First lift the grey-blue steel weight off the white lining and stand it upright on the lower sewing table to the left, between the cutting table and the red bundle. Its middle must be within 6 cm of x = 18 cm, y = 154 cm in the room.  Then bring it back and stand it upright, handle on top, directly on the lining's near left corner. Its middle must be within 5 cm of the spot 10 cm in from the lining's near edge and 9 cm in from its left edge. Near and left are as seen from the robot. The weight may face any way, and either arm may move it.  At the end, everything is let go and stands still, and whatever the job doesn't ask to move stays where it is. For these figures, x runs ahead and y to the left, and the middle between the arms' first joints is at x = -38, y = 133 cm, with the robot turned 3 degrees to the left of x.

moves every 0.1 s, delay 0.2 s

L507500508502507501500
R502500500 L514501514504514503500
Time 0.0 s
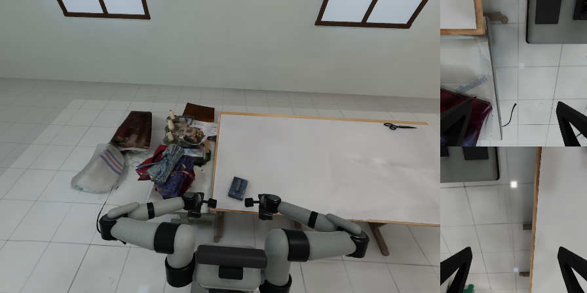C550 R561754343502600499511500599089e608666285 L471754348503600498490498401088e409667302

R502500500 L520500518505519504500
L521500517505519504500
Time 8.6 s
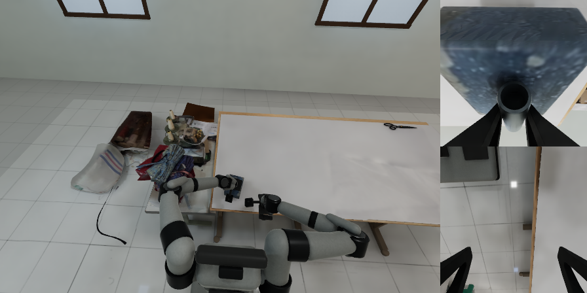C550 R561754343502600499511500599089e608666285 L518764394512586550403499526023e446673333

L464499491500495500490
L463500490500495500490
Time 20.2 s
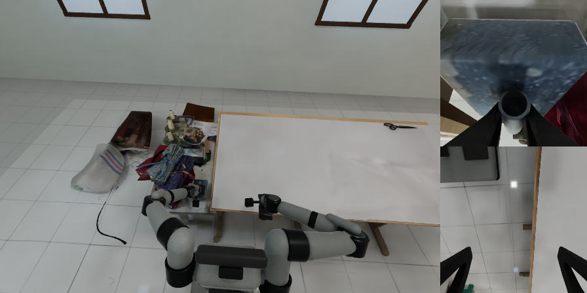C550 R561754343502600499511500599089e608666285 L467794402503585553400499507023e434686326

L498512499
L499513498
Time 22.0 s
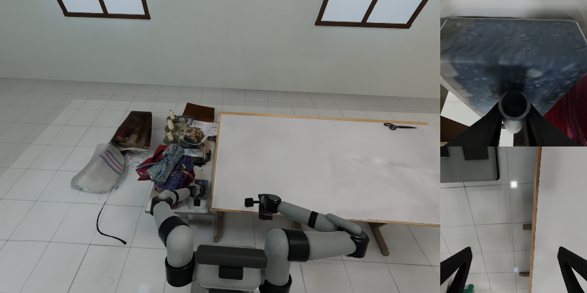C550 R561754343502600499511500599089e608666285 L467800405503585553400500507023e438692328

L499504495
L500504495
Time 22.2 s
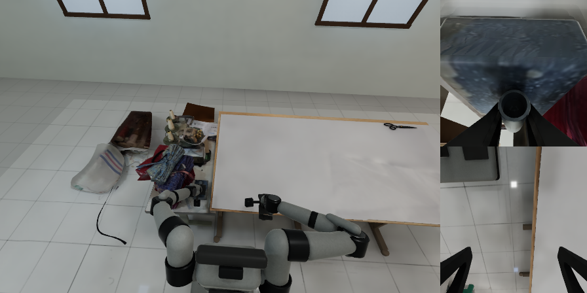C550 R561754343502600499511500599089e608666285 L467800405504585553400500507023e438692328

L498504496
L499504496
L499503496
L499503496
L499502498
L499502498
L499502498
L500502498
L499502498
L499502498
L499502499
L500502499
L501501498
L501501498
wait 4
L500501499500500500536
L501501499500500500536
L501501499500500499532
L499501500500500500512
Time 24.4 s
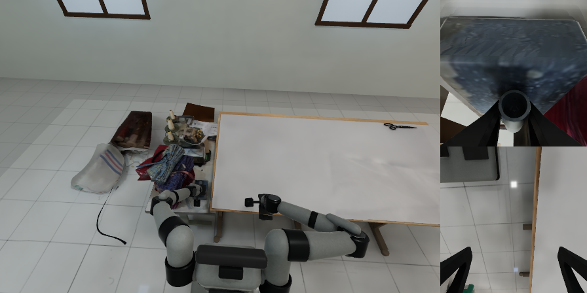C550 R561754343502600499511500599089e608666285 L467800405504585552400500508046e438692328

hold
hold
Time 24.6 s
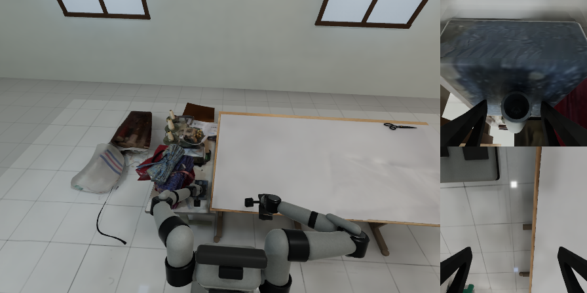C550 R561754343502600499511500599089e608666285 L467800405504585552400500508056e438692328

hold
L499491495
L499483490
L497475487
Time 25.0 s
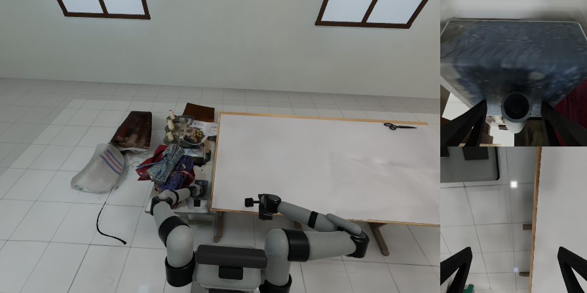C550 R561754343502600499511500599089e608666285 L468800404504585552400500508056e437691328

L493470489
L493480494
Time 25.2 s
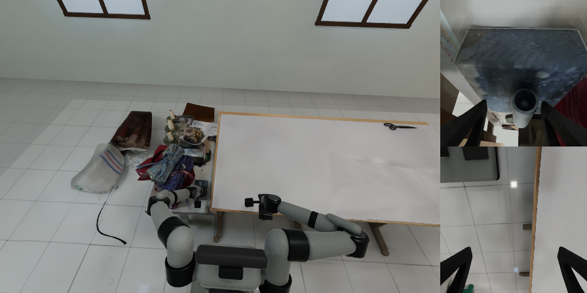C550 R561754343502600499511500599089e608666285 L469796400505585552400501509056e434687327

L495492500
L496499501
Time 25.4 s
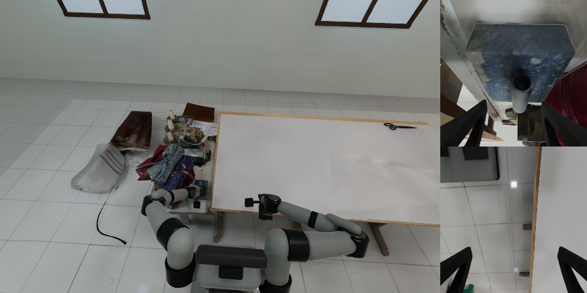C550 R561754343502600499511500599089e608666285 L468791399505585552400500509056e432684325

L498501500
L498501500
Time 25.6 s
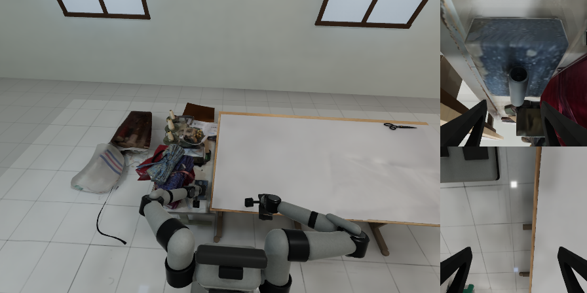C550 R561754343502600499511500599089e608666285 L468790399505585552400500509056e431683325

L498501500
L498501500
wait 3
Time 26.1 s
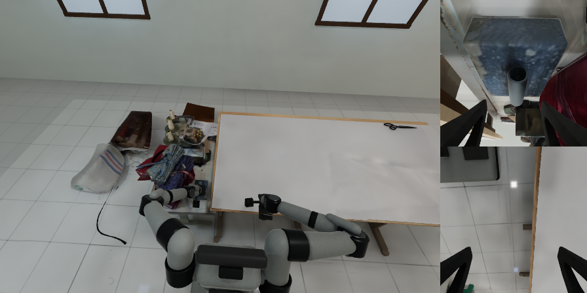C550 R561754343502600499511500599089e608666285 L467790399504585553400500508056e431683325

hold
hold
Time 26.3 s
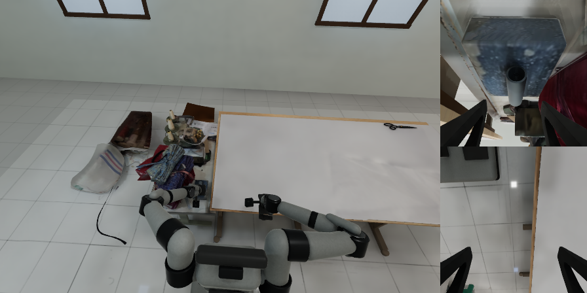C550 R561754343502600499511500599089e608666285 L466791400503585553400499508056e432683325

L500506507
L499513514
L502516515499500499500
L507515513
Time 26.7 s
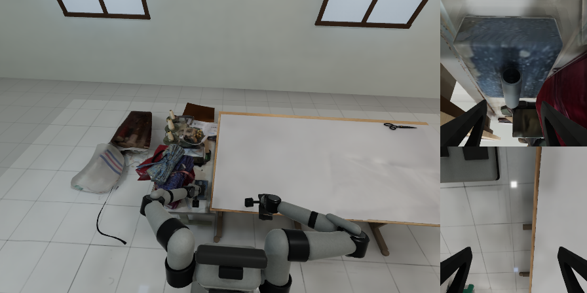C550 R561754343502600499511500599089e608666285 L464793402501585553400498506056e433685326

L508513509
L506513506
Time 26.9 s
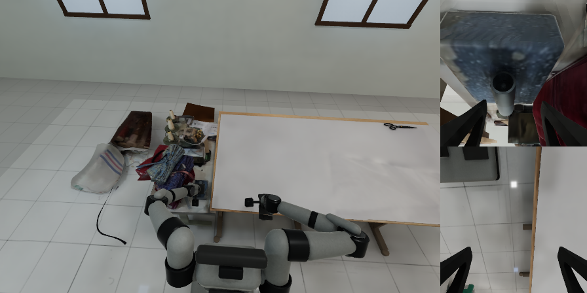C550 R561754343502600499511500599089e608666285 L465797405502585552400499505056e436689328

L506510503
L506507503
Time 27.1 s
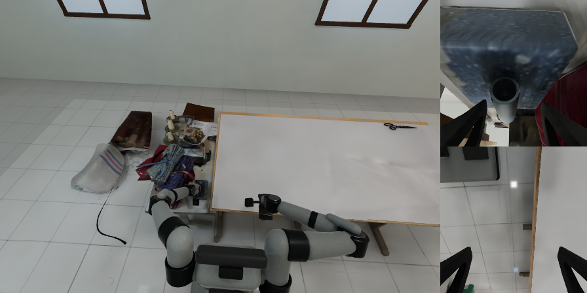C550 R561754343502600499511500599089e608666285 L465799406502585552400499506056e438691328

L506502502500501499460
L505501501500501499460
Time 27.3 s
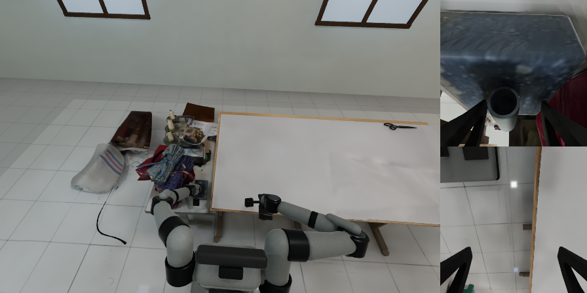C550 R561754343502600499511500599089e608666285 L466800407502585552400499506050e439693329

L504501499500501499460
L501501499500501499475
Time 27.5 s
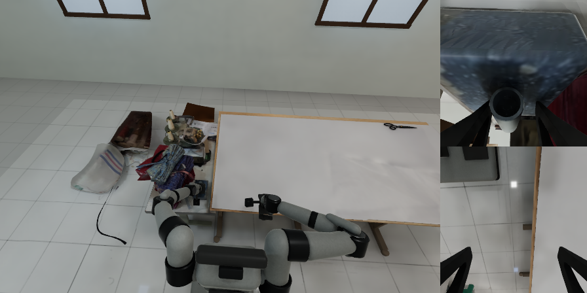C550 R561754343502600499511500599089e608666285 L467800407503585552400500506025e440693329

L501501499499501499478
L501501499499501500478
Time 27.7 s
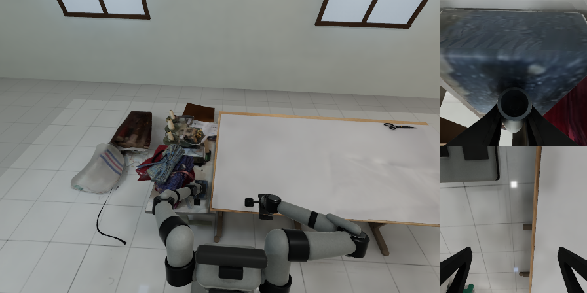C550 R561754343502600499511500599089e608666285 L467800407503585552400500506023e440693329

L501501499500500500478
L500491497
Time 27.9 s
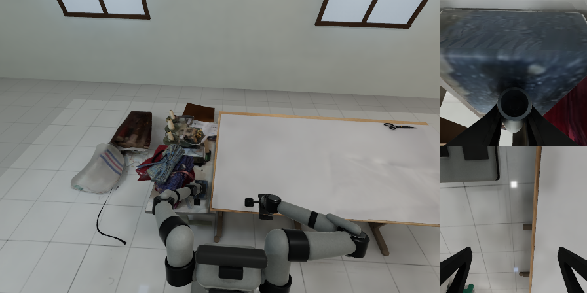C550 R561754343502600499511500599089e608666285 L467800407503585552400500507023e440693329

L501482494
L500473494
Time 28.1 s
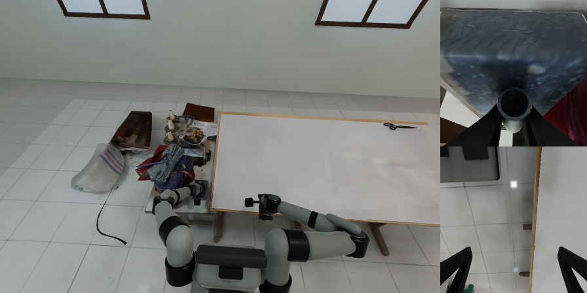C550 R561754343502600499511500599089e608666285 L467800406503585552400500507023e439692328

L499465502
L499466514504500499490
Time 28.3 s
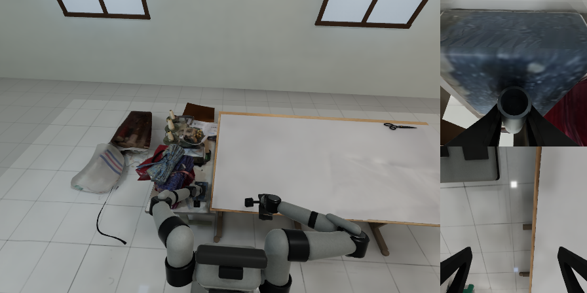C550 R561754343502600499511500599089e608666285 L467800400503587548400500507023e436690327

L500468525507500499490
L502469530508500499490
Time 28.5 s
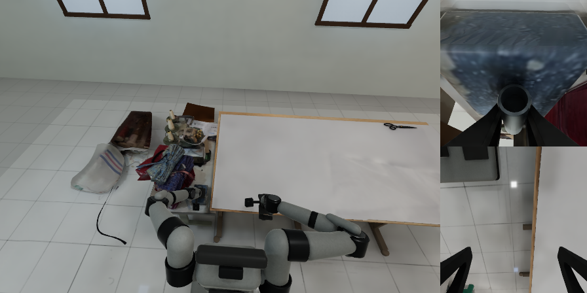C550 R561754343502600499511500599089e608666285 L466800395503589545400500507023e434688326

L504470530508500499490
L504469531508500499490
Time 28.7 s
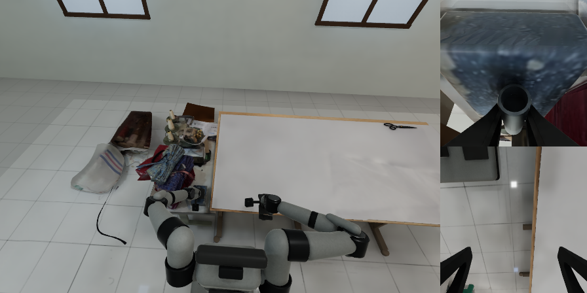C550 R561754343502600499511500599089e608666285 L465800395502589545400499507023e434688326

L503469531508500499490
L503473527507499499490
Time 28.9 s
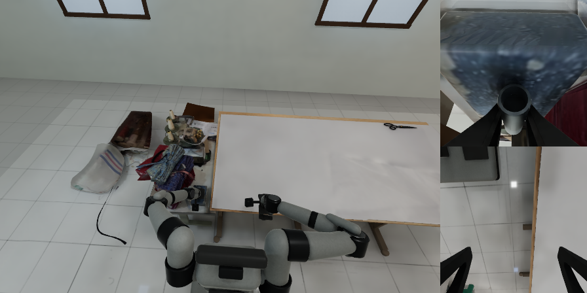C550 R561754343502600499511500599089e608666285 L465799396502589545400499507023e434687326

L504478522506499499490
L503484517505500499490
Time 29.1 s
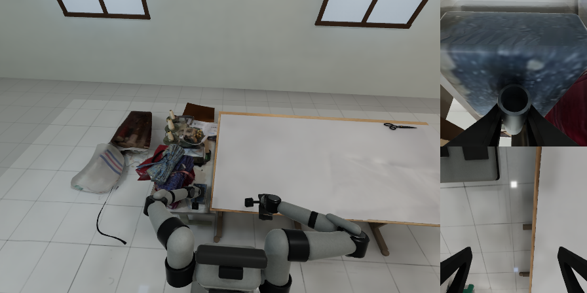C550 R561754343502600499511500599089e608666285 L465796399502588547400499507023e434686327

L502490511503500499490
L502495504
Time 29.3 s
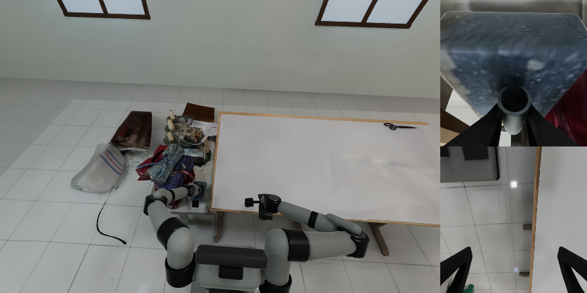C550 R561754343502600499511500599089e608666285 L465793402502587550400499506023e434686327

hold
hold
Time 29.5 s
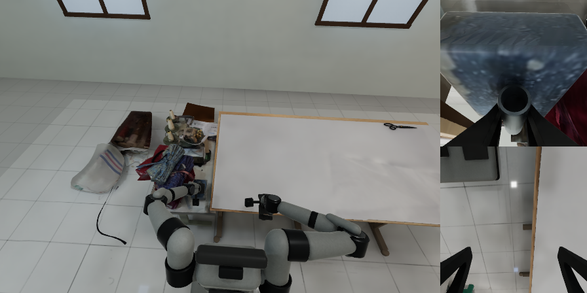C550 R561754343502600499511500599089e608666285 L466792403503586551400500506023e434685327

hold
L501494487
L501488473
L501491476
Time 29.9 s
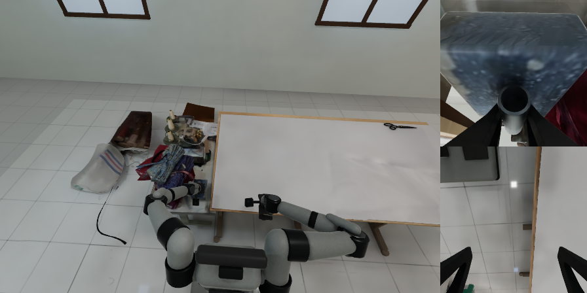C550 R561754343502600499511500599089e608666285 L466792402503586551400500507023e433684326

L495491476
L492486474
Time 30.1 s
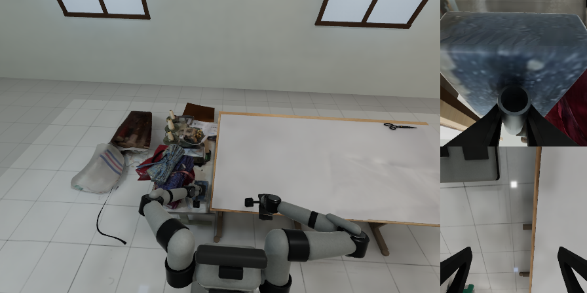C550 R561754343502600499511500599089e608666285 L469789395506586550400502509023e430681324

L492482471
L496475475
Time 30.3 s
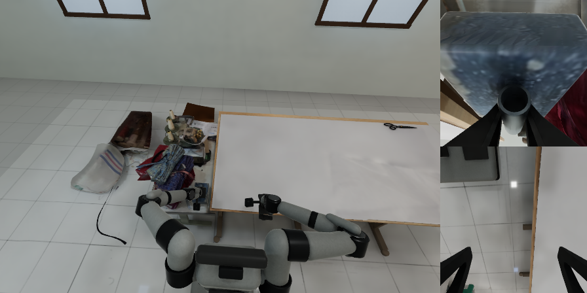C550 R561754343502600499511500599089e608666285 L468786391505586551400500508023e427678322

L499466478500500500490
L502458488
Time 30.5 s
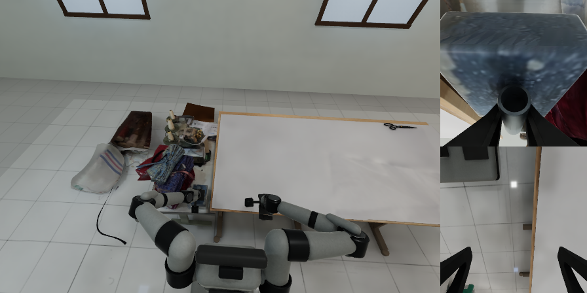C550 R561754343502600499511500599089e608666285 L467783385504586550400500507023e424672319

L502456498
L511465503
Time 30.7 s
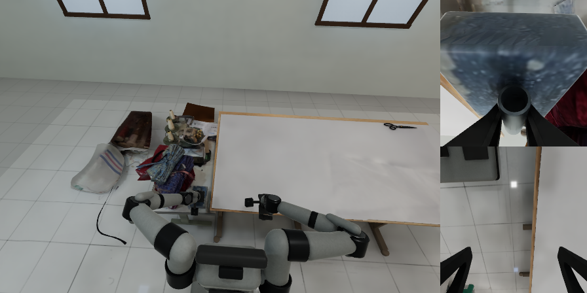C550 R561754343502600499511500599089e608666285 L468775381506586550400501509023e422667316

L521475502
L533489500
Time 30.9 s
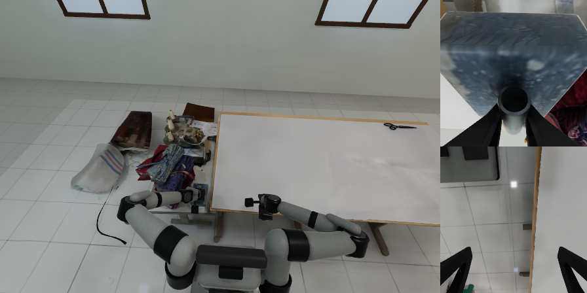C550 R561754343502600499511500599089e608666285 L470765383503585552400500507023e421661314

L542497499
L543500501
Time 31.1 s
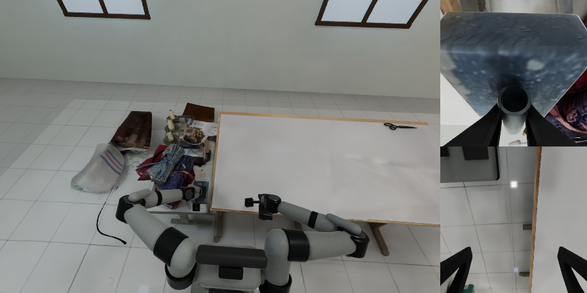C550 R561754343502600499511500599089e608666285 L473763383502586552400499506023e423661315

L541501502
L539503503
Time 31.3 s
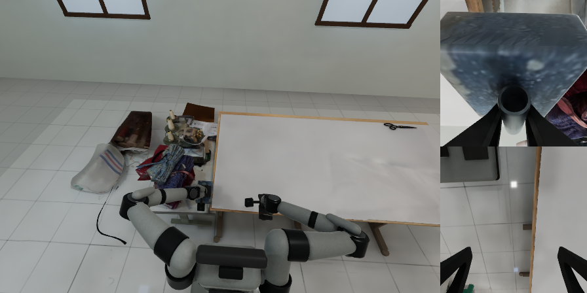C550 R561754343502600499511500599089e608666285 L482763383504586551400500508023e425662318

L539505503
L524505502
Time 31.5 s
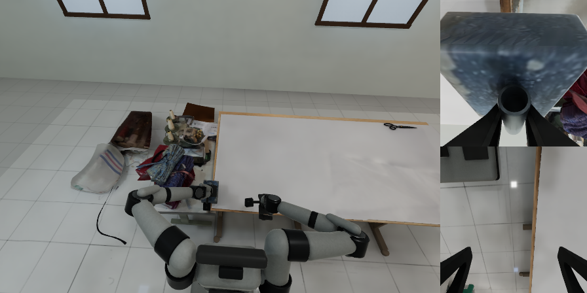C550 R561754343502600499511500599089e608666285 L489763384504586551400500508023e428664321

L526505501
L532504502
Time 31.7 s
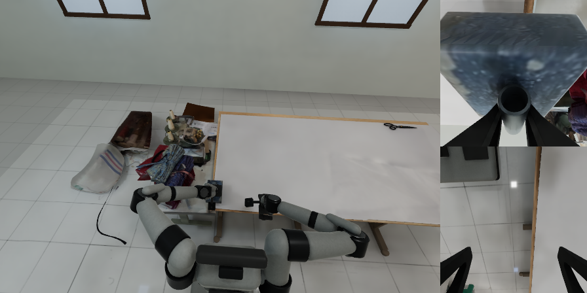C550 R561754343502600499511500599089e608666285 L496763384504586551400500508023e431666324

L537505504
L529502501
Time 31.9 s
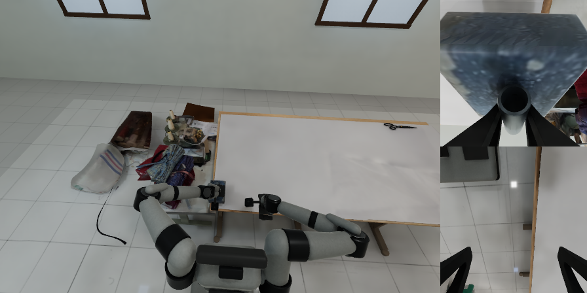C550 R561754343502600499511500599089e608666285 L499764385502586551400498507023e434667326

L525507499
L519514499
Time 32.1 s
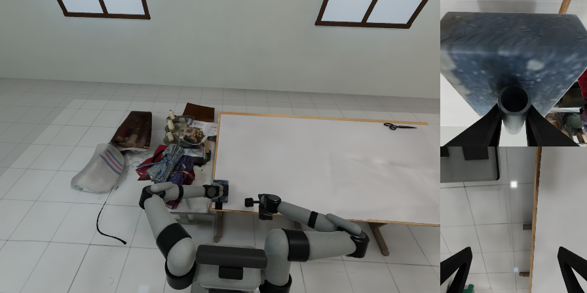C550 R561754343502600499511500599089e608666285 L506764385504586552400500508023e436669328

L516517501
L514513500
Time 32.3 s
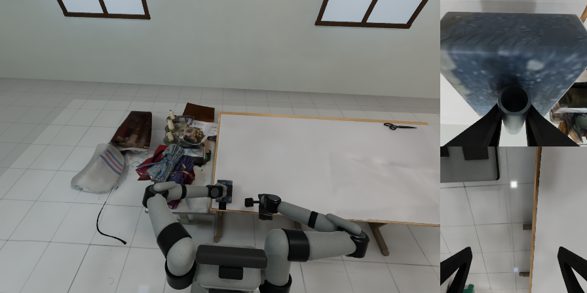C550 R561754343502600499511500599089e608666285 L509766385505586551400501508023e439671329

L512510500
L510509500
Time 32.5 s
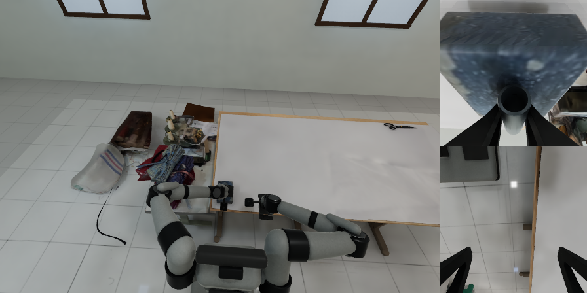C550 R561754343502600499511500599089e608666285 L510769385502586550400499506023e441674330

L507509500
L505509500
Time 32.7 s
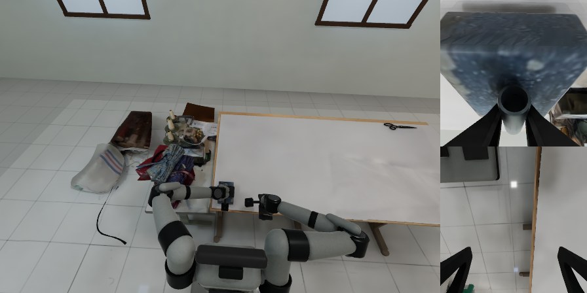C550 R561754343502600499511500599089e608666285 L512770385503586551400499507023e442675331

L505508499
L507507498
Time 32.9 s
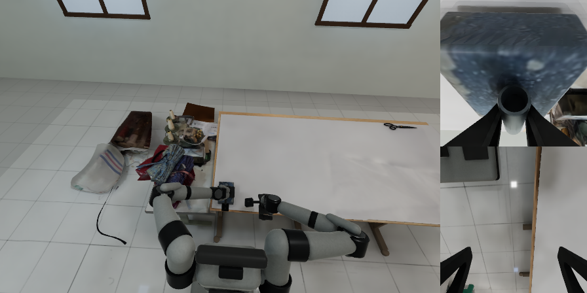C550 R561754343502600499511500599089e608666285 L511772386502586551400499506023e442676331

L508507497
L508508497
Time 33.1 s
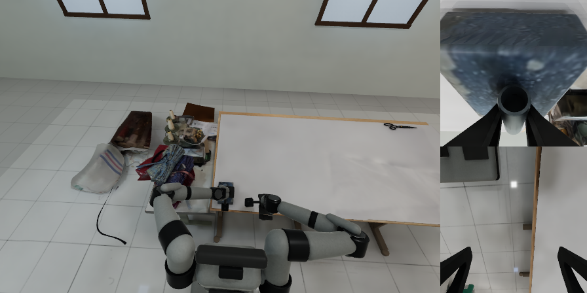C550 R561754343502600499511500599089e608666285 L511773386502586551400499506023e442677331

L507508497
L506507497
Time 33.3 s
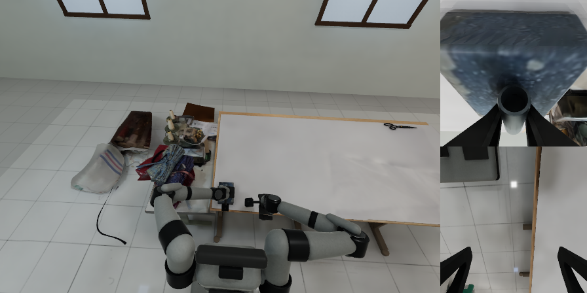C550 R561754343502600499511500599089e608666285 L512773386502586551400499506023e443677331

L505507495
L505507495
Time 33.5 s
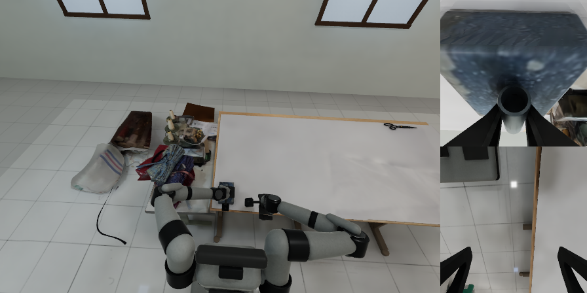C550 R561754343502600499511500599089e608666285 L512773386503586552400499506023e443678331

L505506495
L505506495
L504506495
L504506494
